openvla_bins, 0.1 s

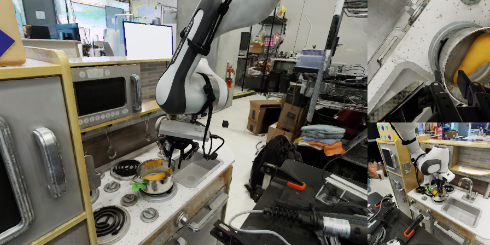R -31 138 685, -17 91 37, -99 -16 -5, 29. Camera 542, 4 -93 -36

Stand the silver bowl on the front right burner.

131 122 123 128 128 128 82
